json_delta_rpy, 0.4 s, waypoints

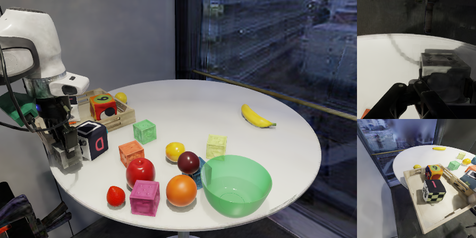R 334 105 59, 0 1 -100, -7 100 1, 48. Camera 185 -490 448, 60 64 -48, 72 -69 0

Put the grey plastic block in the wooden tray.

{"arm": {"position": {"x": 8.3, "y": 17.1, "z": 90.9}, "rotation": {"roll": -0.3, "pitch": -0.3, "yaw": 7.3}, "grip": 0.09}}
